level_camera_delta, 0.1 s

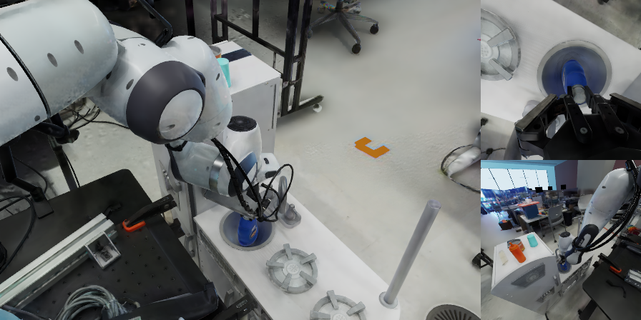R 20 861 716, 5 100 8, -87 0 49, 25. Camera 924, 0 67 74, 100 0 0

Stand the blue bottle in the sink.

R499497502500500500476
